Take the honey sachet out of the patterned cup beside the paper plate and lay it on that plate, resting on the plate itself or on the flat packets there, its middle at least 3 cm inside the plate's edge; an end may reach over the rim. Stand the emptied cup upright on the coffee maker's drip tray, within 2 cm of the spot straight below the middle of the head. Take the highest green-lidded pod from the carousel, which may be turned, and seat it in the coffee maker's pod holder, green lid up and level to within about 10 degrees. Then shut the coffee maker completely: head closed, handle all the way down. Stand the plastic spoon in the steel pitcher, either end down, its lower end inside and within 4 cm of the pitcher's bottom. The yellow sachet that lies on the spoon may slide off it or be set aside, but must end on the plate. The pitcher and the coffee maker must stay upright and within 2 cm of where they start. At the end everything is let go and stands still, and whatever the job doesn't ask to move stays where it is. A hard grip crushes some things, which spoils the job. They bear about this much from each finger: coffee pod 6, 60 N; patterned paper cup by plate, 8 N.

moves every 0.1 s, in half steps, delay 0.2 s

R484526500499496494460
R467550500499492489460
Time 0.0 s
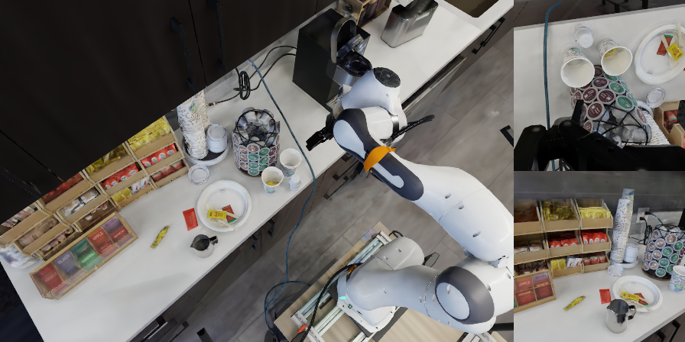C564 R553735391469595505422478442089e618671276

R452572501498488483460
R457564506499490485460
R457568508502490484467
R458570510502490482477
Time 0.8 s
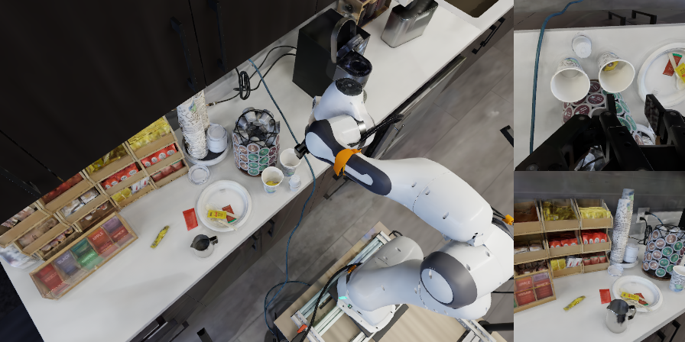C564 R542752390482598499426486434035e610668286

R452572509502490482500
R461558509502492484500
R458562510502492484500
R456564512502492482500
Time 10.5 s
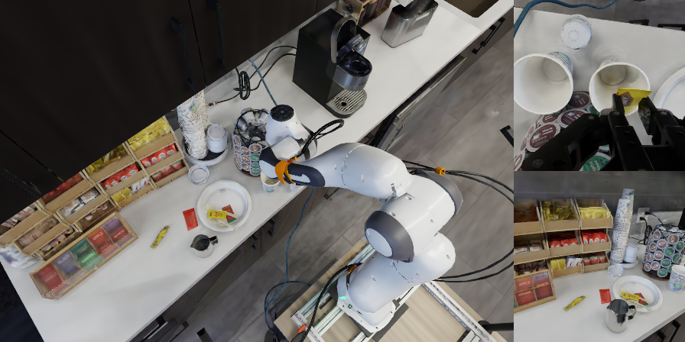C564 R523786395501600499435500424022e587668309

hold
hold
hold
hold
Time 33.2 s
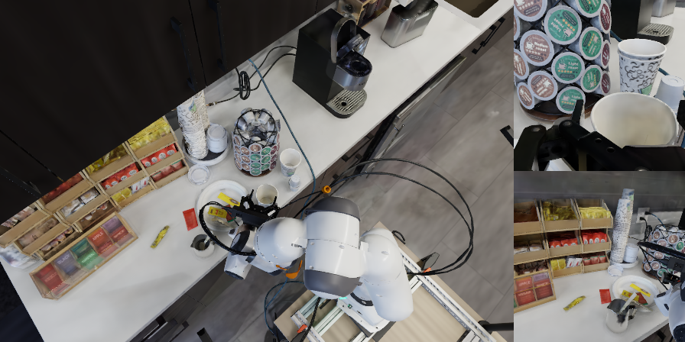C564 R513803379530521593595500469089e546683296

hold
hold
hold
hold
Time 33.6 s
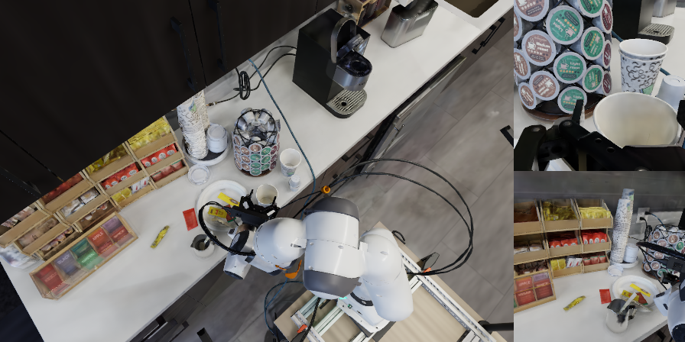C564 R512803379530521593595500469089e546684296

hold
R500500473
R498498448
R499516438
R501532438
R506558458
R509578480
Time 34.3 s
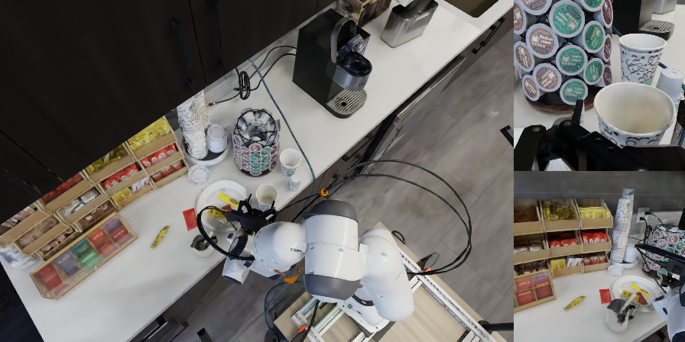C564 R511805373529523593595500470089e545685294

R508570492504504501500
R509570506503506503500
R509568515501506504500
R513554532499506506500
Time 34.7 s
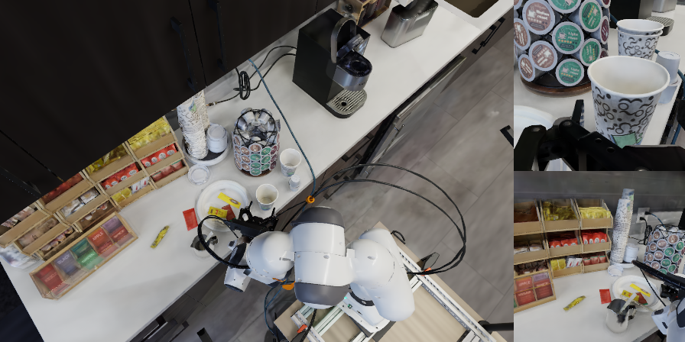C564 R512814371529520594596498471089e539690292

R519540548499504506500
R521526559499504506500
R520518562499502506500
R516514553497500505500
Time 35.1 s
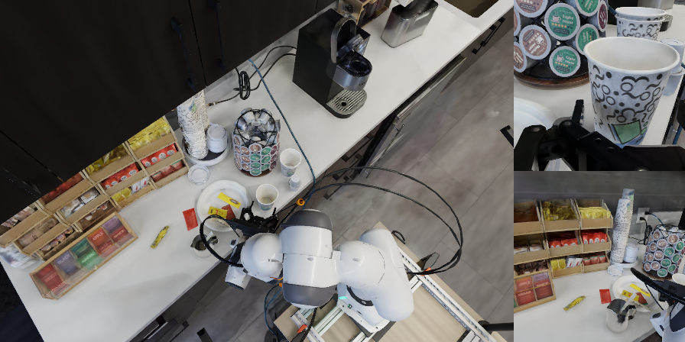C564 R514819376531519593595498469089e534695293

R512512542497500505500
R506510526497498505492
R503510513499498506492
R499510506499498506493
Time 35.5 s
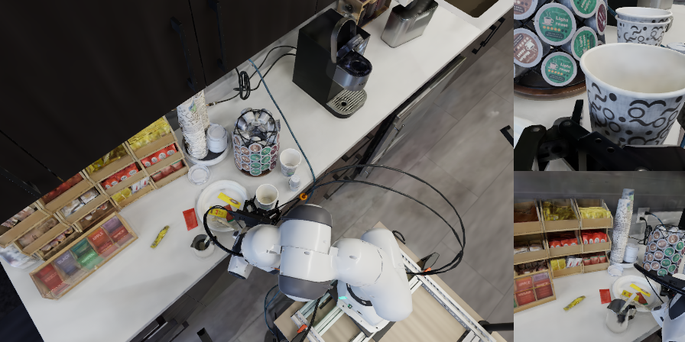C564 R517820383532519593595498468087e534696296

R500510502499498506500
R500510502499498506500
R500510502499498506500
R501510502
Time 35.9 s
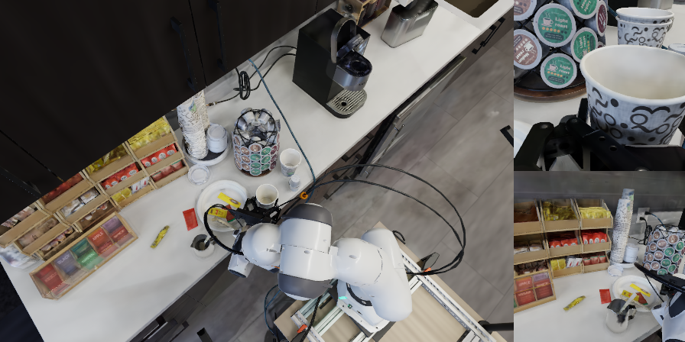C564 R516820383532519593595498468080e534696297

R504508501
R504504499
hold
R501486496
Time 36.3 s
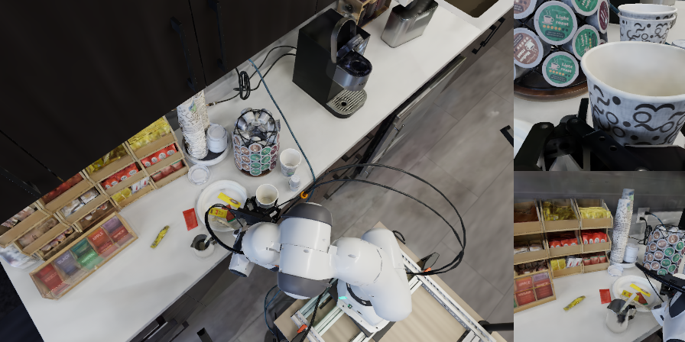C564 R516821384531520593595500469080e533696297

R501470496
R501450496
R503430497
R505400495
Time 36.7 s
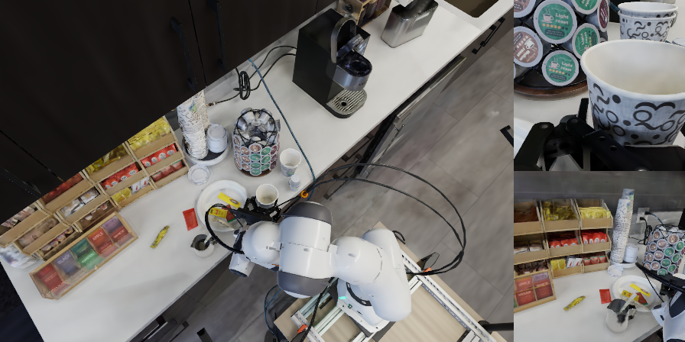C564 R516821384530521593595501469080e535695298

R508374494
R508348492
R511332488
R515368487
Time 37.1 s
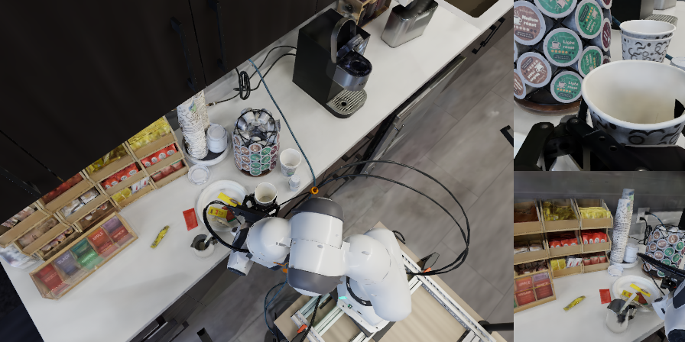C564 R514809384530521593595502469080e542687298

R518412486
R519452488
R519474490500500492500
R514482493502500492500
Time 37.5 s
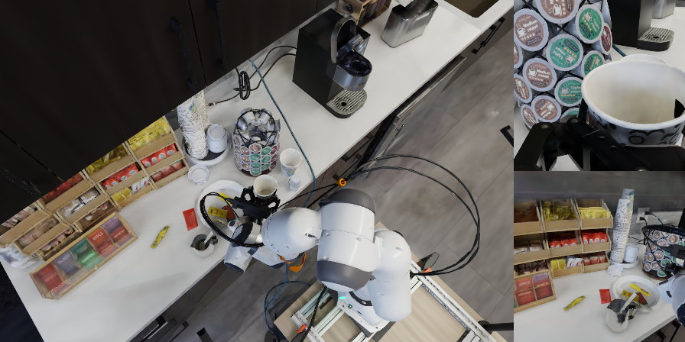C564 R514794383530523593595503468080e554679299

R512482495502500492500
R507484496
R505486497
R503490497
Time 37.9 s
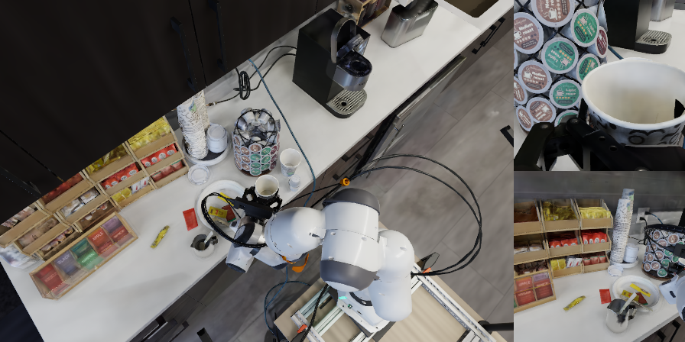C564 R516793383530521593595501469080e555678299

R502494499
hold
hold
hold
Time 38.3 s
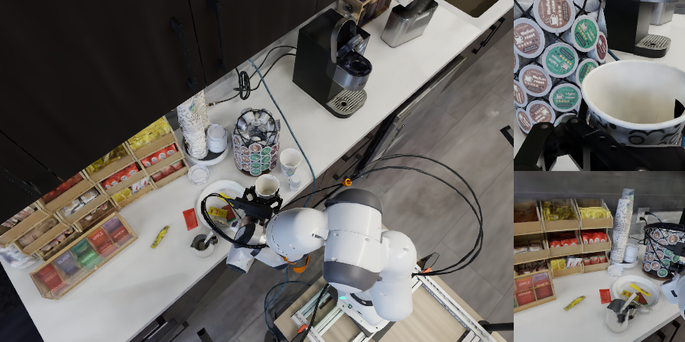C564 R516792382530521593595500469080e556677298

R500504498
R500504498
R500504498
R500504498
R500504498
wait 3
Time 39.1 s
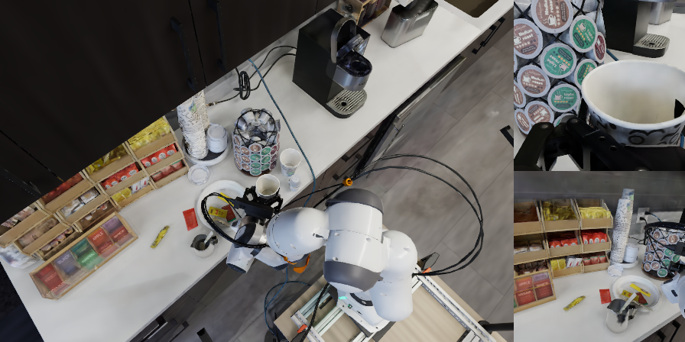C564 R516792382531521593595500468080e558676298

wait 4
R528472521
R557442543
R578430558
R587426565
R588432563
R564452540
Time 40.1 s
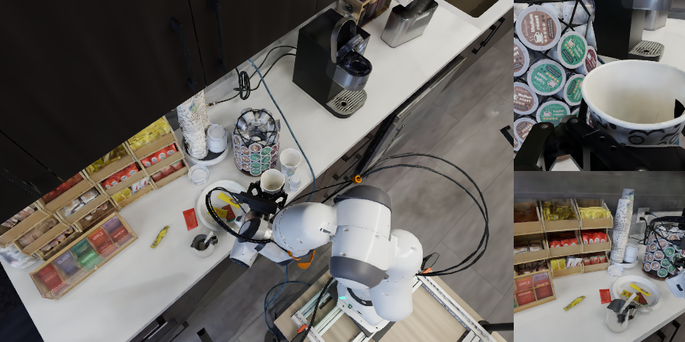C564 R524786388533519592594500466080e564674300

R562468540
R563480544
R573486557498496501500
R560492550
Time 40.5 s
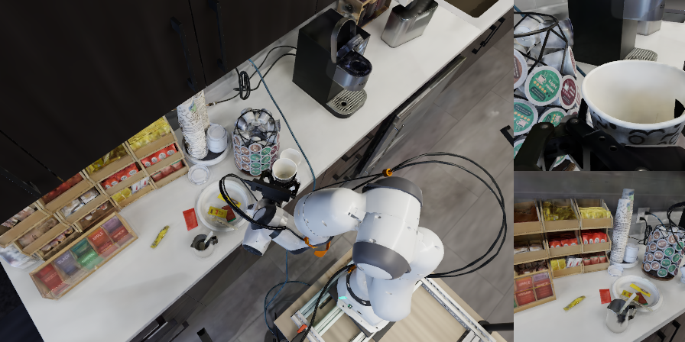C564 R533780395533519592594500466080e575670304

R560496550495496503500
R559496552495494503500
R568496560495494503500
R558498549495494505500
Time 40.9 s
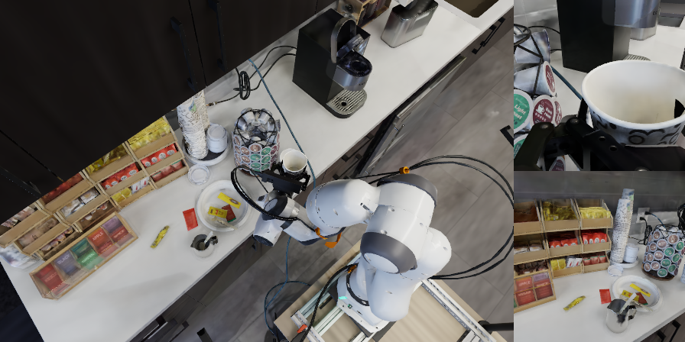C564 R543779402535518592594499465080e580669306

R560498550495494505500
R562498550497494505500
R571496556497494505500
R557498545497496505500
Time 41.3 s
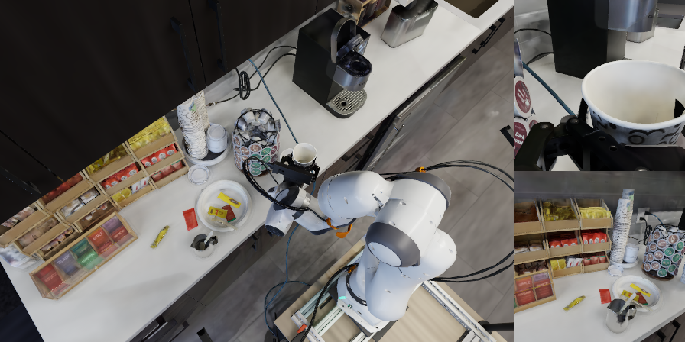C564 R552778410535519592594499465080e585668307

R558502547497496505500
R558506549497494505500
R566508559497494505500
R556508549497496505500
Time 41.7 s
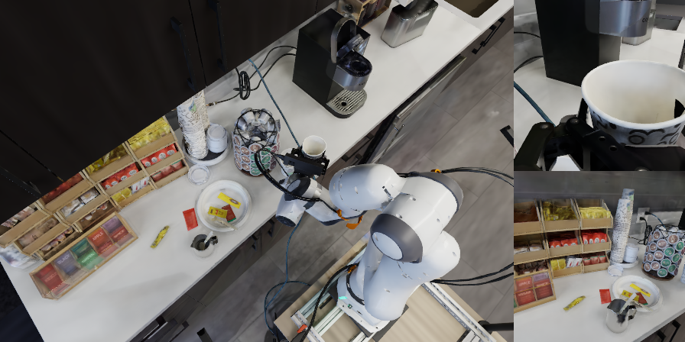C564 R561778418535519592593498464080e589668309

R557512553497496505500
R553514560499496506500
R559516570499496506500
R549516561
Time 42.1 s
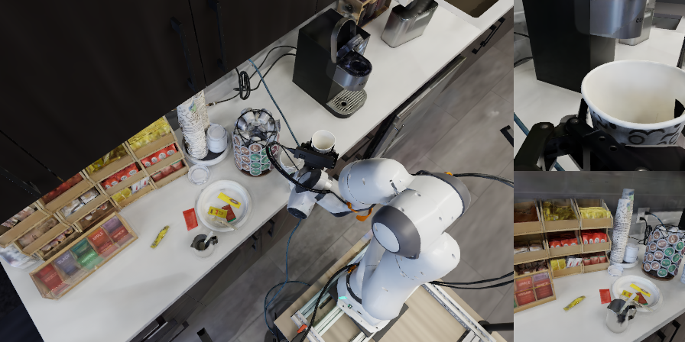C564 R571779424535520592593499464080e590668310

R550520566
R551524570
R559528578
R548526565
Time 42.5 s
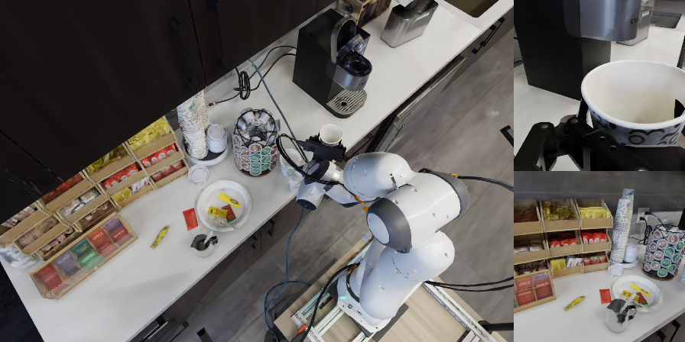C564 R579780432535520591593500464080e588669313

R542532572
R534538580
R535542593
R528538579
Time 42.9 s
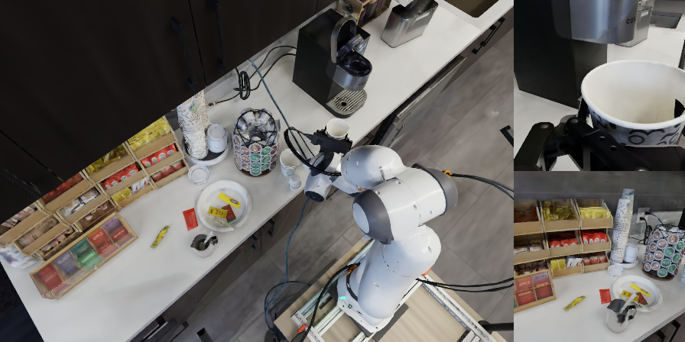C564 R585782441535520591593501464080e582672318

R527544581
R525548584
R528552595496498501500
R522548579
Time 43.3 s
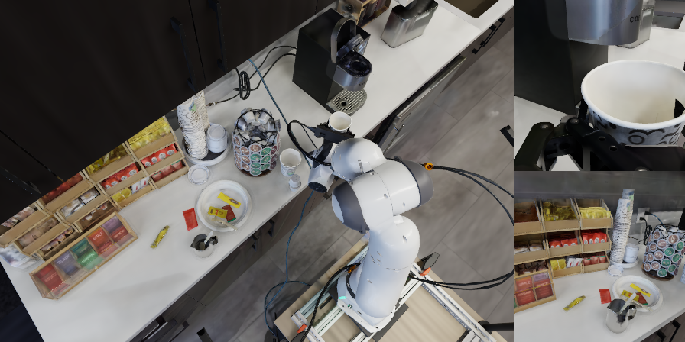C564 R589786451535519592593501464080e573677325

R523552584
R522556586496496501500
R527556591496496501500
R524552578496496501500
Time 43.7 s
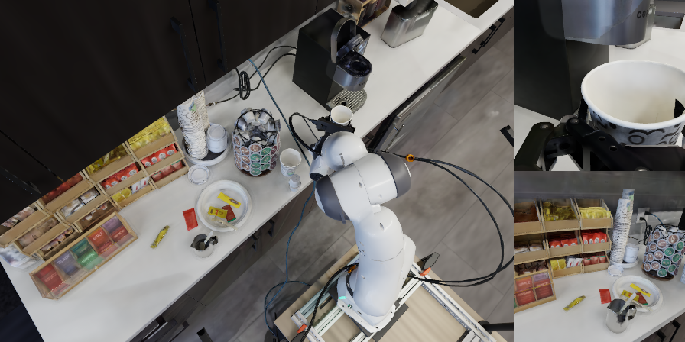C564 R592790462536519591593501463080e566684333

R524550572494496501500
R520546562493496502500
R517542558493496502500
R517538549493496502500
